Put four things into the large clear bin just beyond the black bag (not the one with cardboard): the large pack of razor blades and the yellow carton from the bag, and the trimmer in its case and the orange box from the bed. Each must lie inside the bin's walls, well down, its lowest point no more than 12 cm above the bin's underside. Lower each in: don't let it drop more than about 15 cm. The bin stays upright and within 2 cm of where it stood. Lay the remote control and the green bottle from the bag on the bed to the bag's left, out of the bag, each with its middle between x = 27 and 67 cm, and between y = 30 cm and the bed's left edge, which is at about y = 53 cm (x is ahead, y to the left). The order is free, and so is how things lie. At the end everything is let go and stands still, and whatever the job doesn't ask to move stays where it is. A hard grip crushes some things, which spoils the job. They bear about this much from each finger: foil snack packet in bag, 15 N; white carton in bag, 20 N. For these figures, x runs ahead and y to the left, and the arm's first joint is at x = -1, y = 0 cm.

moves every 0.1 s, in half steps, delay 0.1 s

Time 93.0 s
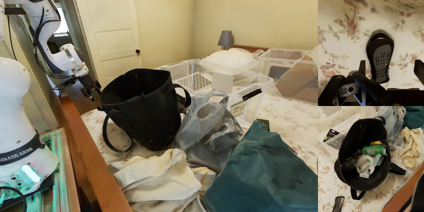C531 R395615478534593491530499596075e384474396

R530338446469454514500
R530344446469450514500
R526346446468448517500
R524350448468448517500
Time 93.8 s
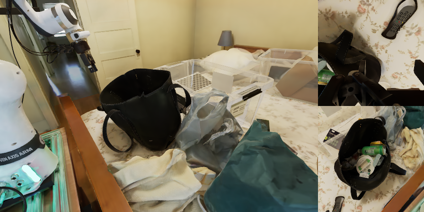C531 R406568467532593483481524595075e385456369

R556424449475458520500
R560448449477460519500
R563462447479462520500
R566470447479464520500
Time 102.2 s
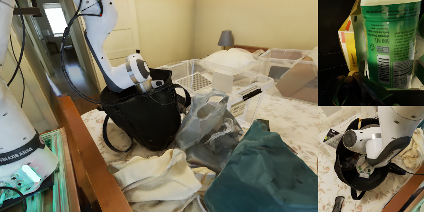C531 R497620404534589468412541522075e424471376

hold
hold
hold
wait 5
R499498498500500500460
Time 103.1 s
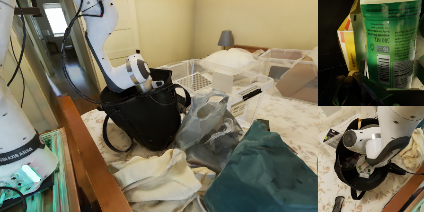C531 R498621404533589468411541522075e425471376

R499498498500500500460
R499498498500500500460
R499498498500500500460
R499498498500500500460
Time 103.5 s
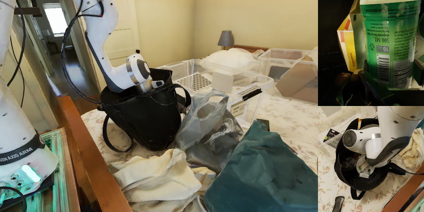C531 R497621404533589468411541522063e425471376

R501498497500500500460
R501498497500500500460
R501498497500500500460
hold
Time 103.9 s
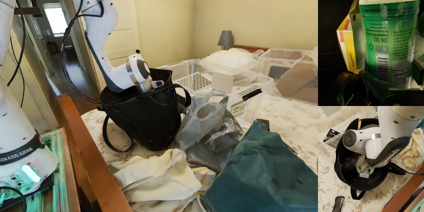C531 R497621404533589468411541522062e425471376

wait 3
R496476500502498499490
R491456501504494495490
R486436504506490494490
R483418506506486491490
R479408508506486491490
R476404510504486491490
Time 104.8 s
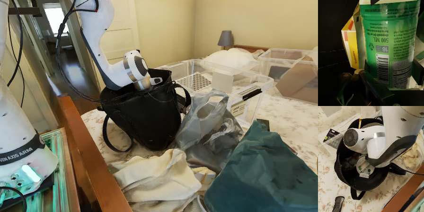C531 R496616405535589471411541520062e422467373

R462398519503488493490
R452394525500490496490
R441388530498494497490
R435386531496498500490
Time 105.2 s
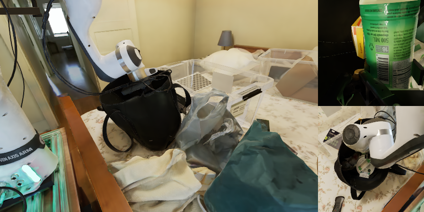C531 R492604408538589475411542517062e414461366

R426382529
R421380525497498502490
R408372522499498506490
R396364517501498509490
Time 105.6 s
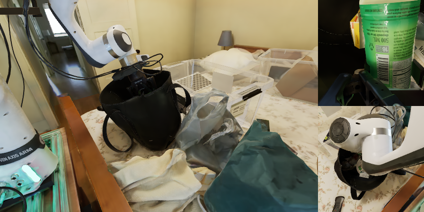C531 R482590413536590475410540516062e403455359

R390354516505498511490
R390348516506496513490
R407338517508496516490
R423332520509494518490
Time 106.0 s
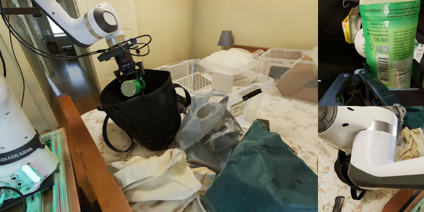C531 R468572417529593478407533517062e390450348

R439326523512494519490
R451322530513494520490
R467364527509494515490
R480406522506496510490
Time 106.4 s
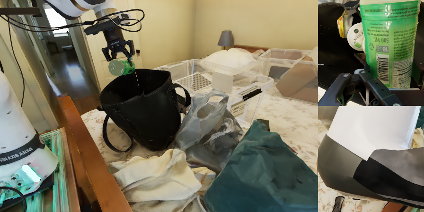C531 R459549420520597484404522516062e380450336

R491450515501498506490
R496476512
R496484512
R497484514
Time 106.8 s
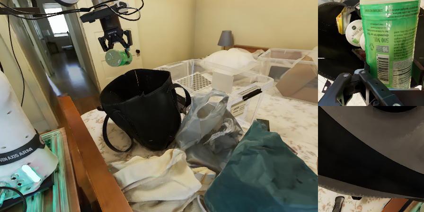C531 R457542420518598487403520516062e378450333

R497482514
R497482514
R500484514
R502488511
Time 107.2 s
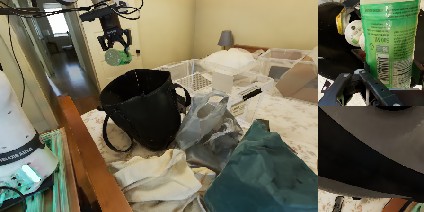C531 R457541421517598486403519515062e378450333

R503494508
hold
hold
hold
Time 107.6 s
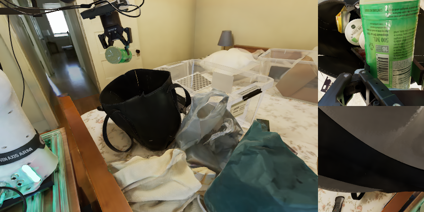C531 R457540422516598486403518515062e379450334

hold
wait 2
R492500526501504497490
R485500556502506496490
R480500583504508495490
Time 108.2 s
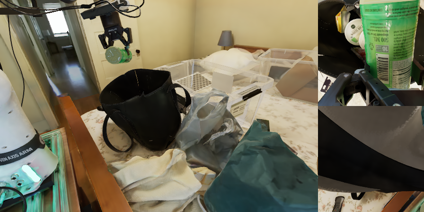C531 R457540423516598486403519516062e380450335

R478502601503508493490
R481504606503510493490
R485506608503510493490
R488510606506512494490
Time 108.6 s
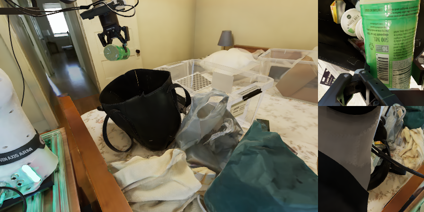C531 R452540436518597487404521519062e383450341

R490512605505512492490
R491512604505512492490
R495524602505512492490
R498534600504512491490
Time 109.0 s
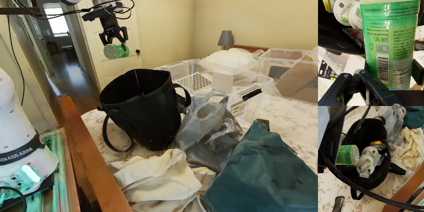C531 R448541450519598489405521525062e387451351

R500542599505512490490
R504558594505510490490
R505568588507510489490
R507576583507510489490
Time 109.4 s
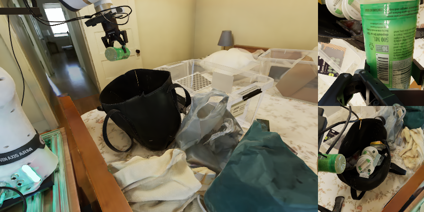C531 R446547463521597489408523530062e392453361

R509582575508510490490
R509586567508508490490
R510588562508508490490
R508590559508508490490
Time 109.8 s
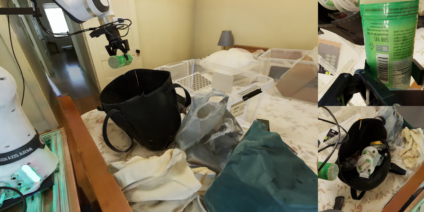C531 R446559472523597490410525535062e396457370

R507590557508508490490
R505590558509508492490
R505590558509508492490
R507592557509508492490
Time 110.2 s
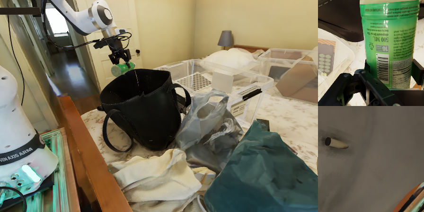C531 R446572479526596491413527540062e400462378

R509592556509508492490
R507594552509506492490
R507594550509506492490
R505596546509504492490
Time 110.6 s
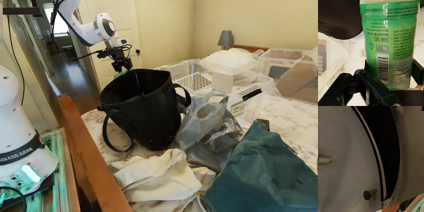C531 R447586485527596492415528545062e403468387

R505596542507504493490
R504598537506504494490
R504600533507502496490
R503602528507502496490
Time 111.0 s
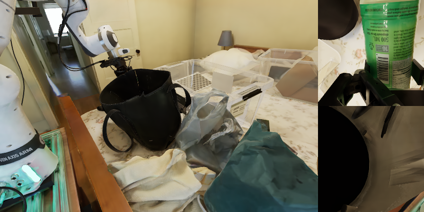C531 R447600489529595492417529548062e405476395

R504602521507500496490
R503600517505500497490
R501572513505498497490
R500564512505498497490
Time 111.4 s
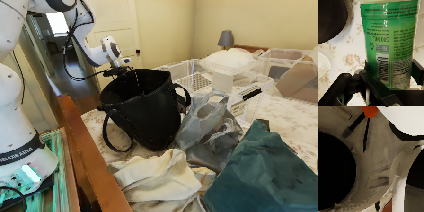C531 R447614491530595493418529549062e407483401

R500554512505498497490
R499550510505498497490
R498544508
R497540507
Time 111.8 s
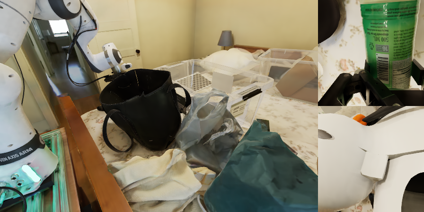C531 R447622492530595493418530549062e407488404

R499536506
R499530506
R498526504
R498524504
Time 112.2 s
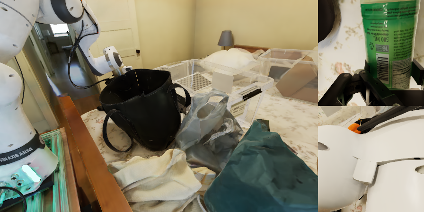C531 R448626492530595493418530549062e408491406

R495524503
R495522503
R497520502
R497516502
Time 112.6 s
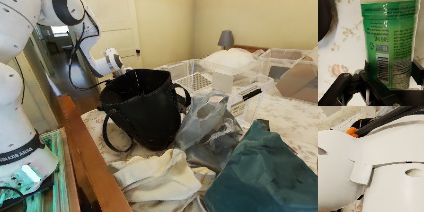C531 R448629492530595493418530549062e408493407

R497514502
R497510502
R497508502
R497508502503498498525
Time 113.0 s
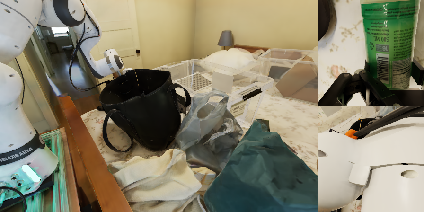C531 R448630493530595493418530549062e408494407

R496508500503498498525
R494508499503498498525
R493506497503498501519
R495508491501500502510
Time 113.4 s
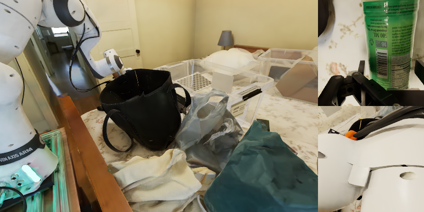C531 R448630494532595495418530549081e408494407

R494510487
R494508487
R496506490
R497502495
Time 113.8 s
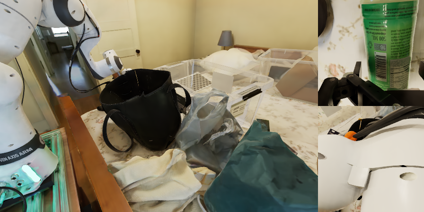C531 R447630493532595495418530549086e408494407

hold
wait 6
R491466501
R479434501
R473390498496492500461
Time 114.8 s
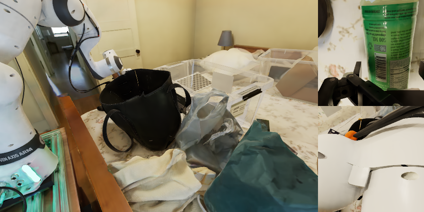C531 R447629494531595496418529549086e407492406

R468356489489484502461
R480348475480468503463
R494352464476458503474
R508368455472452503484
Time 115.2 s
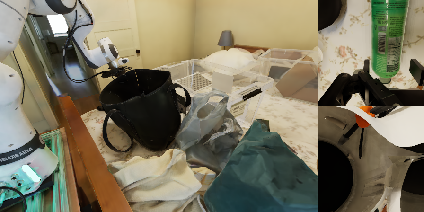C531 R444610495533594497414531541059e405483401

R516384453470448505494
R515392456470448505500
R513394459471446506500
R512394462471446506500
